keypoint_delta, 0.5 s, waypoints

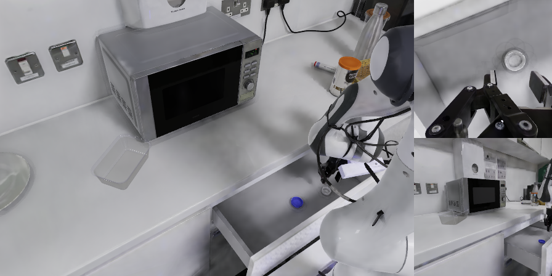R 432 879 672, 0 100 0, -98 0 -22, 47. Camera 741, 0 71 70, 100 0 0

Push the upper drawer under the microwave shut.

R585379461464500497520498525
